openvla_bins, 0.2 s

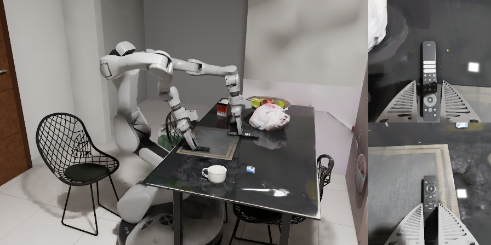R 60 138 1917, 41 89 17, -32 32 -89, 33. L 364 53 2117, 19 93 30, -23 34 -91, 59. Camera 813, 0 -94 -34

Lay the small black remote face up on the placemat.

129 127 127 128 129 128 60 129 126 128 128 128 127 127
